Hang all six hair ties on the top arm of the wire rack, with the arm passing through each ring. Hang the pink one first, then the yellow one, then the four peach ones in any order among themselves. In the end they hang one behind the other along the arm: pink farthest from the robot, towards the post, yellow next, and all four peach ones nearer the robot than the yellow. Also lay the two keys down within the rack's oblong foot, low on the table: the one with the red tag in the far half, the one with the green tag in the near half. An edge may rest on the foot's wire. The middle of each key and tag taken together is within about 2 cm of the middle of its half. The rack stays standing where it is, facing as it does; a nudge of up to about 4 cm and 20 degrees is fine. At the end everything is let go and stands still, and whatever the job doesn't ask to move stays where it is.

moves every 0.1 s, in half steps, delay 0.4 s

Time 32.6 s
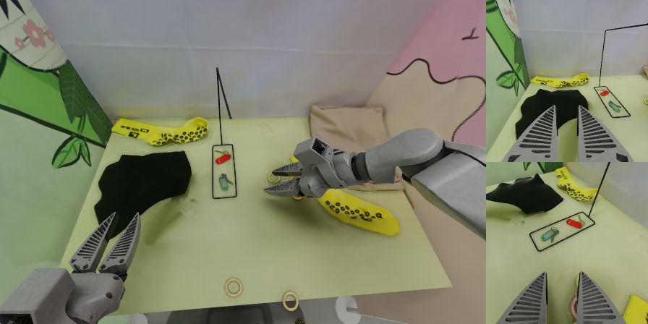C558 R532635317445580522538501592056e595554216 L446610282500541591600500500037e446545123 E500554

R517504515502486500500e488474541
R504500508502494502500e499484522
R507486518
R500492508
R496496504
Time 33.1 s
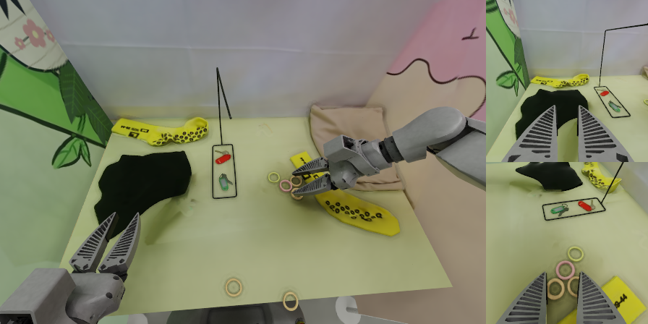C558 R548639317443582506511501599056e596546229 L446610282500541591600500500037e446545123 E500554

R494496504
R494496504
R496496504
R498498502
hold
hold
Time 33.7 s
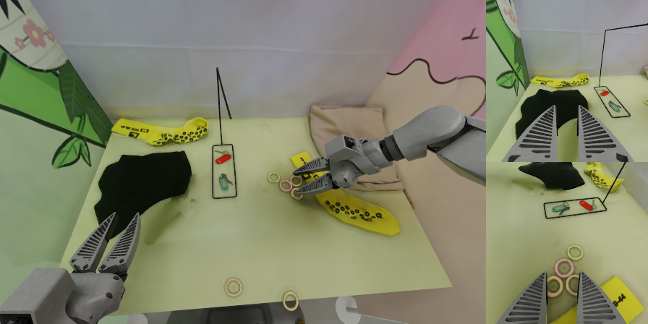C558 R550639319443582506509499600056e595544232 L446610282500541591600500500037e446545123 E500554

R486502503
R474506504
R472516502
R476526501
R484524499
R490518499
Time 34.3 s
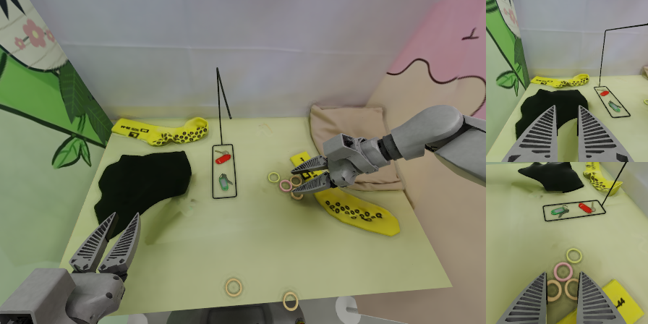C558 R547638320442581506509499600056e594544232 L446610282500541591600500500037e446545123 E500554

R498514498
R500512498e504492508
R502510498e506492506
R512500509
R506502502
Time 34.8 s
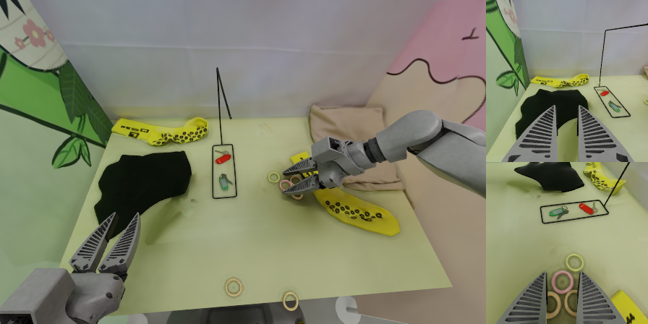C558 R542642320442581506510499599056e590545234 L446610282500541591600500500037e446545123 E500554

R502504498
R500504498498500498465
R500504498498500498465
R502504496498500498483
R504504496498500498489
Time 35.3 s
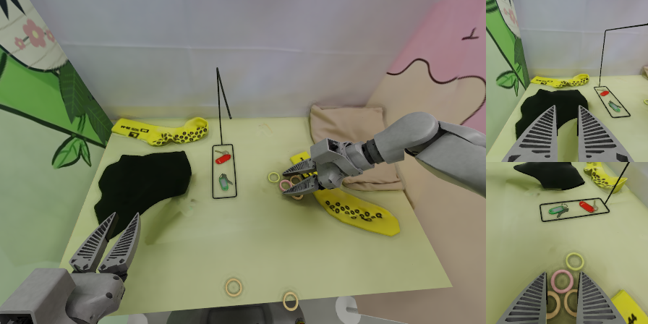C558 R543644320442581506510499600056e590544235 L446610282500541591600500500037e446545123 E500554

R504504496500500498489
R502504498500500498489
R500486496500504504490
R496468498500506508490
R486446493503516518490
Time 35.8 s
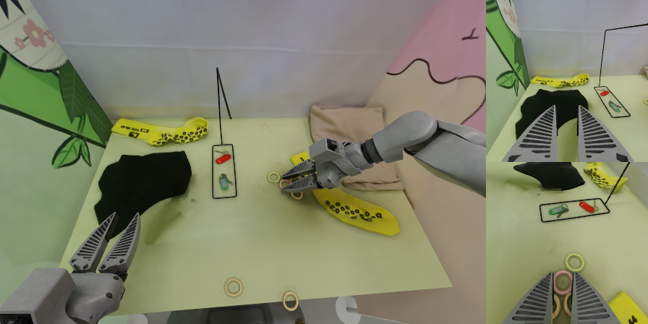C558 R542644320443582506510499600033e590544235 L446610282500541591600500500037e446545123 E500554

R477430489504526528490e585512423
R473432474506532532490e586514399
R467426474508534533490
R456434459508534533490
R450440457510534533490
